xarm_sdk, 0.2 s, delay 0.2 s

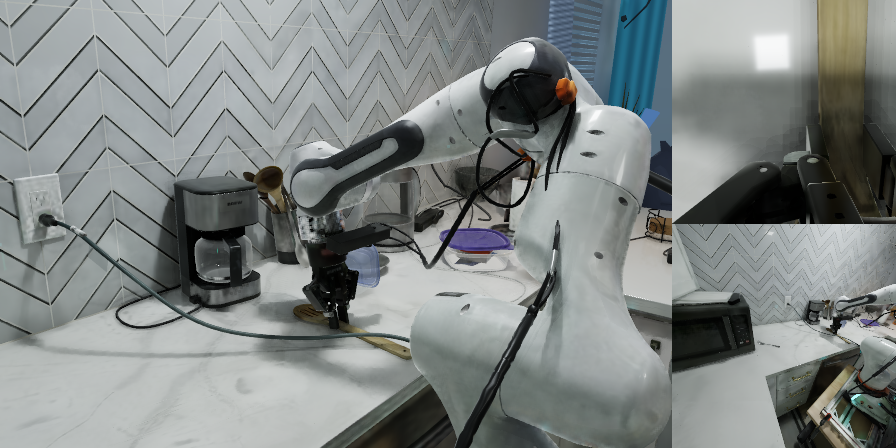R 356 390 14, -7 -23 -97, -96 29 0, 23. Camera -535 -57 483, 86 44 -26, 45 -89 0
arm.set_servo_cartesian([355.8, 389.7, 14.2, -179.8, -14.0, -107.0])
arm.set_gripper_position(228)

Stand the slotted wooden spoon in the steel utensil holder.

arm.set_servo_cartesian([380.2, 394.4, 25.0, -180.1, -14.3, -100.6])
arm.set_gripper_position(0)
